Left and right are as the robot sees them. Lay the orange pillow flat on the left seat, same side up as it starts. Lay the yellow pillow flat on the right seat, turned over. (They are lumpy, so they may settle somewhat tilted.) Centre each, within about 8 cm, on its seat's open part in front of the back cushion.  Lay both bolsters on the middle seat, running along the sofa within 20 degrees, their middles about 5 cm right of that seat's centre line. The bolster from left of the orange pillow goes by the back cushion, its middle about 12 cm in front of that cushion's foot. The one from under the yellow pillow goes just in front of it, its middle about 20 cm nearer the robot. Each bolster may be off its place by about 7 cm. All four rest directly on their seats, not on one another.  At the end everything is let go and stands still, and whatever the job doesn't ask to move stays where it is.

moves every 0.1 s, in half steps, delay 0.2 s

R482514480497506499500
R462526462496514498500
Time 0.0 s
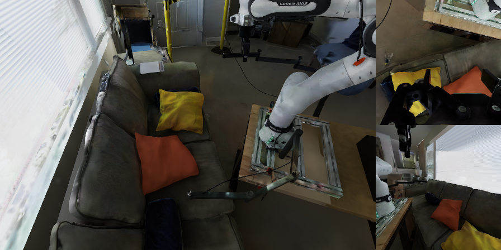C549 R576620474512599498489499401088e660555399

R445538444494520497500
R446534450495516496500
R442538450494518497500
R438540448494520497500
R432542442492524498500
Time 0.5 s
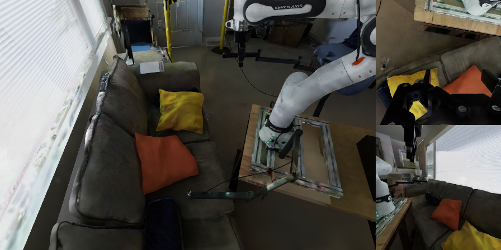C549 R571625467515599495482497402088e657554400

R445534453495520499500
R444536451495520499500
R441536449495522499500
R434540441493524500500
R444534451495518499500
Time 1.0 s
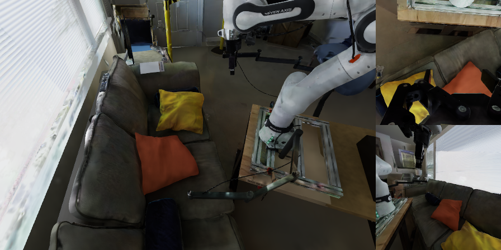C549 R561632458517598489470494405088e650551403

R444536451495518499500
R442538448494522497500
R436542440492524498500
R446534450494520497500
R443536449494520497500
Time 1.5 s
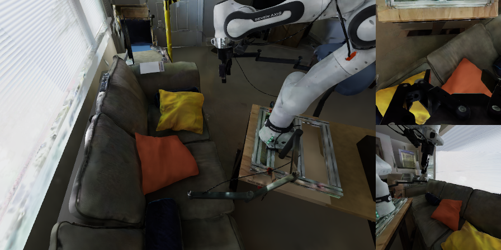C549 R552639448517597483459492409088e644549405

R440536447494522497500
R431538440492524498500
R443530452495520499500
R440530451494520497500
R435530447494522497500
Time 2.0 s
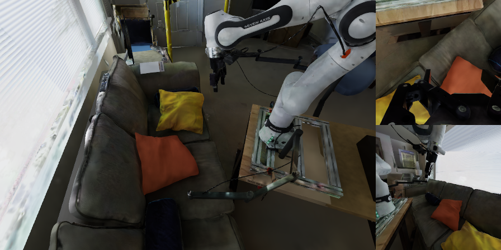C549 R542646438517596478449489415088e636547407

R427534441492524498500
R438528452494518497500
R437530451494520497500
R433532448493522495500
R427536441491524496500
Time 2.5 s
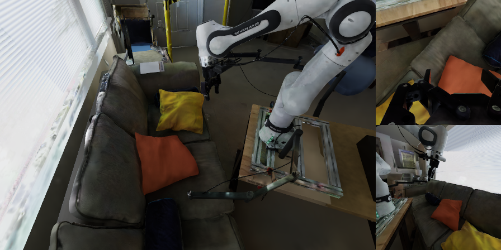C549 R533653429517595472439488422088e628547410

R439530450494520497500
R439532450494520497500
R435534447494520497500
R428538440491522496500
R439532450494518497500
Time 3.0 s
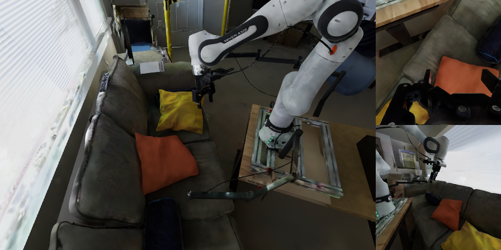C549 R524660420515593467430487430088e618547412

R439536450494520497500
R437538446494520497500
R431542440493522495500
R441534449494518497500
R440538447494518497500
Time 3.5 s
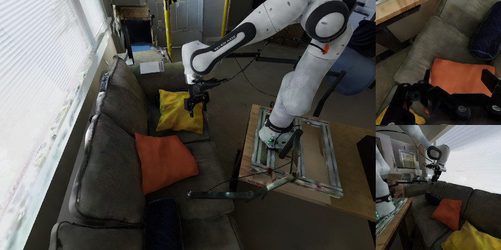C549 R515667410514592462423486438088e609548414

R437542446494520497500
R433546439491522496500
R443538449494518497500
R442542448494518497500
R440544447494520497500
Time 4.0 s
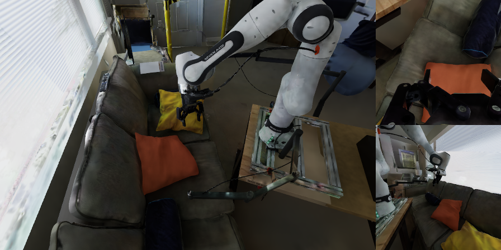C549 R506675401512590458416486447088e598551415

R436548440494520497500
R443540449494516497500
R444544447494516497500
R441548446494518497500
R437554442492520498500
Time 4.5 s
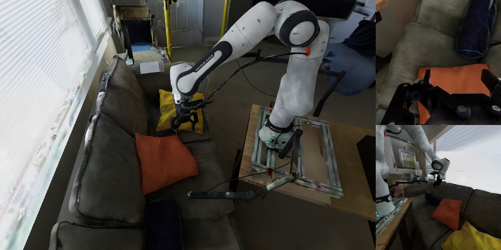C549 R498684391510588454412486455088e588556415

R446544450494516497500
R445548448494516497500
R443550445494518497500
R438556441494520497500
R448546449494516497500
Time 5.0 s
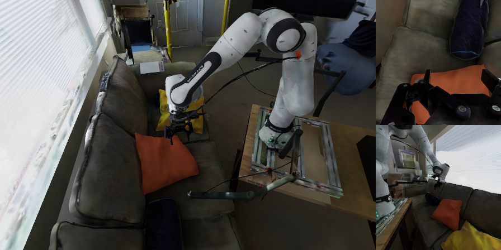C549 R491692384508587451408487462088e579561415

R447550447494516497500
R444552447494516497500
R438558441495518499500
R446548450495516499500
R447552447495516499500
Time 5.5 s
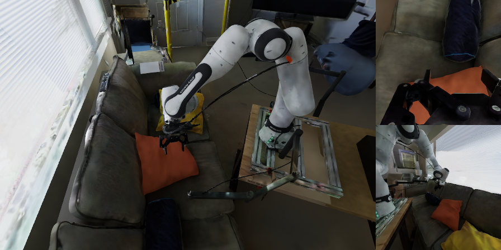C549 R483703374505585448405488471088e569569413

R444552447494516497500
R439556443494518497500
R446548450495516499500
R450544453495514499500
R456538459495514499500
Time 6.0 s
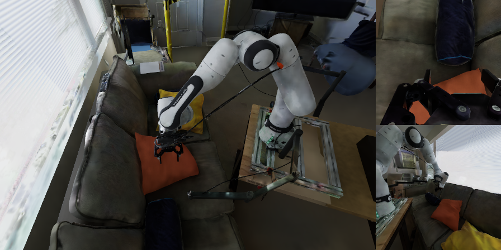C549 R476713365502584446403489479088e561578411

R457532465495514499500
R462526469496512500500
R465522472496510500500
R470516476497510499500
R472514479497510499500
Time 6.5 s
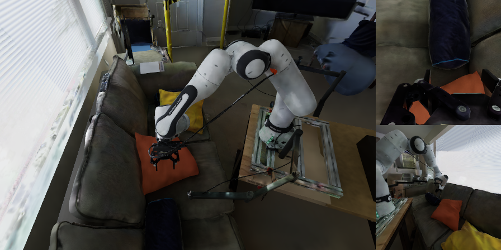C549 R472720359501583444402490484088e556586409

R475512480497508499500
R476510482497508499500
R476510482497508499500
R479508484498508501500
R481504488498506501500
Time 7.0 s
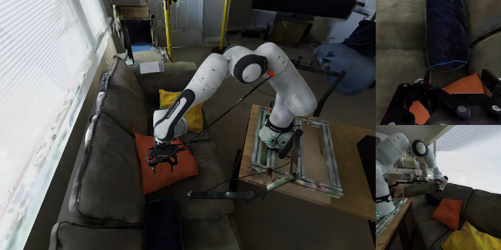C549 R469723356500582443401490487088e554590408

R485502490498506501500
R486498492498506501500
R487498494498506501500
R489498493
R492498493
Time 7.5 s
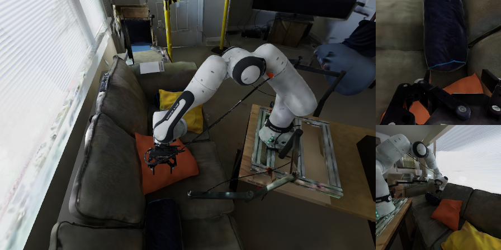C549 R468724355499582443401490488088e553591408

R494500494
R496500498
hold
hold
hold
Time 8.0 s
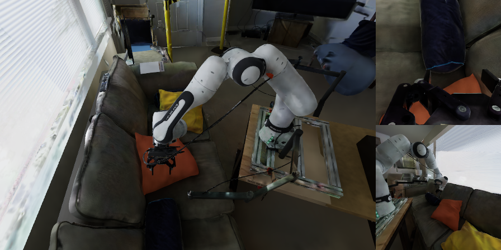C549 R466724354497582443401490490088e553592407

hold
R501520481
R499542459
R499560438
R498556444
R495560438
R490560439
R488564435
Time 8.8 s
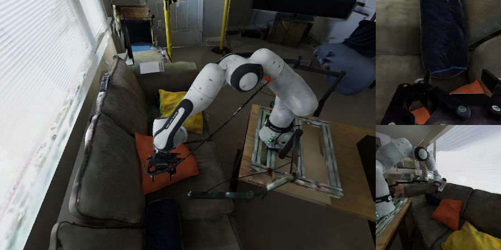C549 R467731346498582443401490490088e551598404

R488552447
R487556445498500501493
R485558442498500501493
R486564435
R487554445
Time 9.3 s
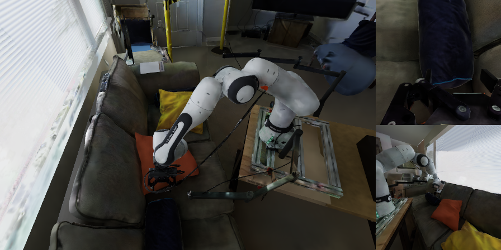C549 R467741337498582443401490490085e548607399

R487558445
R486560443
R485566437
R486552455
R486560455
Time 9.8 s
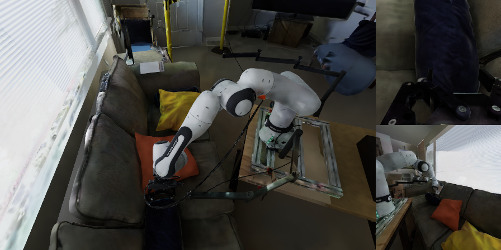C549 R467752325498581442401491490080e547620392

R486560460
R485560462
R487548473
R489544476
R487538482
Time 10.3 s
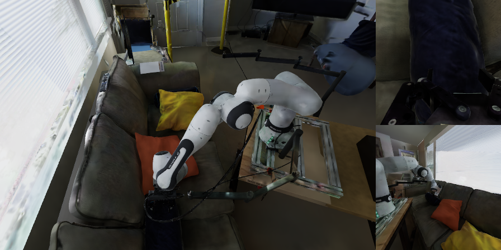C549 R466761316497581441401490491080e548631387

R488532484
R492528486
R496526489503494498500
R497522490503494498500
R498520492503494498500
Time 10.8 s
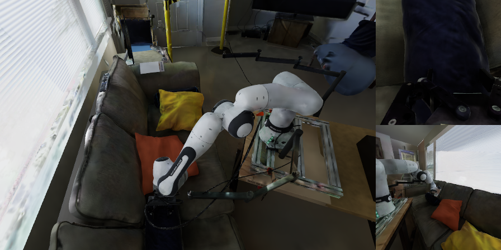C549 R465768311496581442401489492080e551641384

R499520491503494498500
R500518493503494498500
R502518496503494498460
R507518500503494498460
R507518505503494498460
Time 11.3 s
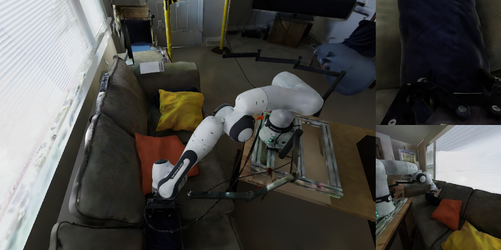C549 R464770309496581441401489492081e552646382

R509522508506494499460
R510524510506494499460
R510526510506494499460
R510526513506494499460
R510528513507494500468
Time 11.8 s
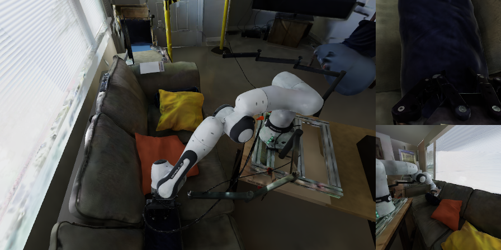C549 R464769308497580440401490492037e552647382

R510528513507496500470
R510528513507496500471
R510528513507496500471
R510528513507496500490
R510528513507496500490
R510528513507496500490
R510528513507496500490
R510528513507496500490
R510528513507496500490
R510528513507496500490
R510528513507496500490
R510528513507496500490
R510528513507496500490
R510528513507496500490
R510528513507496500490
R527492524507496500490
R546458536507496500490
R567428556507496500490
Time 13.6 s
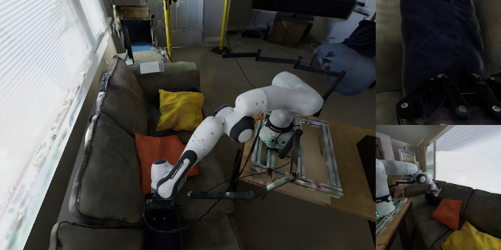C549 R464769308497580440401490492028e552646382

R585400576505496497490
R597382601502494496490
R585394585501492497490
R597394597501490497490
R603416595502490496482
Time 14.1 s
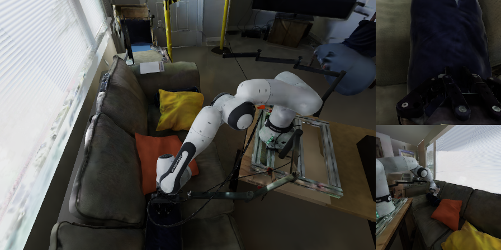C549 R470761315494581442401489494022e549629387

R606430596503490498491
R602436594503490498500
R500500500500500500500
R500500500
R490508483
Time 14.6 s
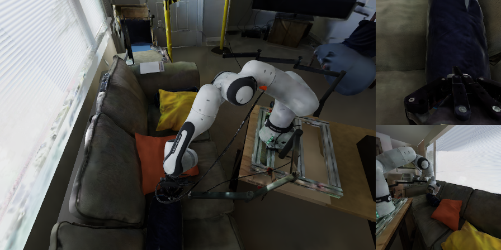C549 R480750328496581442401490493000e547610398

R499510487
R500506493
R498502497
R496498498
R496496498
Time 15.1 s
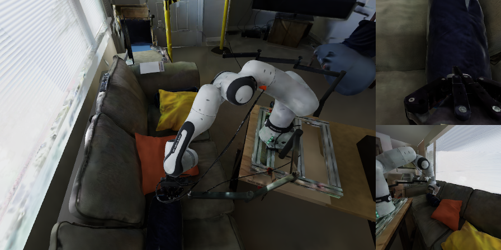C549 R480751329495581442401490494000e547611399

hold
hold
hold
hold
hold
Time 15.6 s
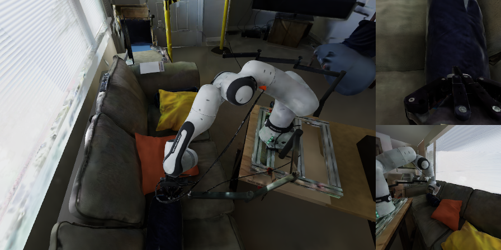C549 R479750328495581441401489494000e547611398

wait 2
R485510478500500496540
R470522455500500493540
R467526447501500490540
R463538436501498490540
R460546431500498488540
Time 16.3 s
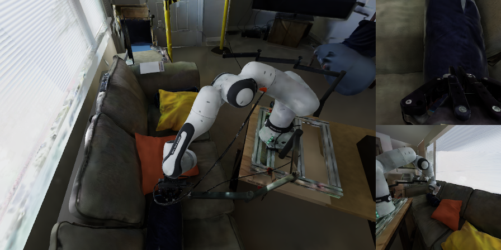C549 R478751327495581441401490495012e547612397

R464544442501496490540
R465554444499496491540
R468562444499498491533
R474556459500498493525
R482560464501496495517
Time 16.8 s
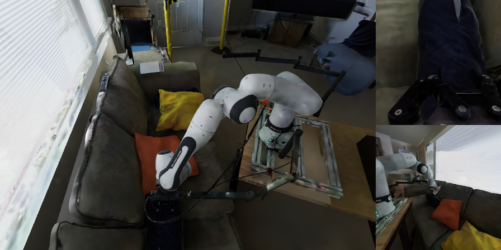C549 R472756313499581442400496496058e549624385

R487560469501496497508
R490556471
R493544483
R495540487
R495534491
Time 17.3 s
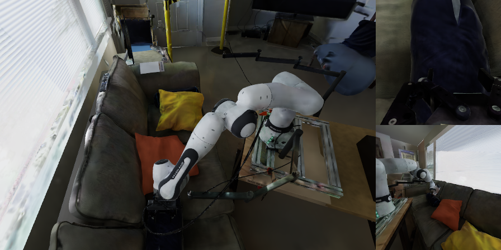C549 R469764305500581442400497497079e551638380

R496532493
R497530495
R500530496
R501530497502496496500
R502528499502496496500
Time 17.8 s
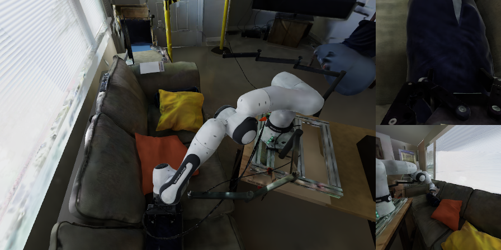C549 R469768302500581441400497497079e553645379

R503528501502496496500
R506528506503496498460
R508528509505496497460
R507528512505496497460
R509532516506496499460
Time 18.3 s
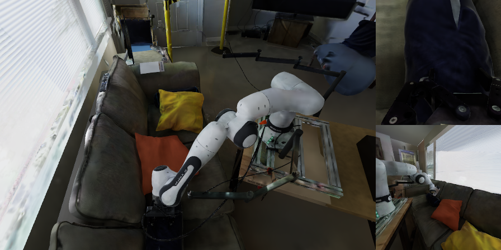C549 R468769299500580440400498497071e555650378

R509536520506496499460
R511538524506496499460
R509538525506498499460
R508538526507498500469
R507540528507498500473
